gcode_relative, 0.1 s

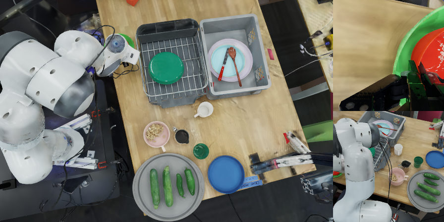R 304 404 62, -8 30 -95, -21 93 31, 4. Camera 442 -86 1114, 3 15 -99, 98 -18 0

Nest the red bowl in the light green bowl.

G91 G1 X0.0 Y0.0 Z0.0 A0.0 B-0.3 C0.0 S18.0
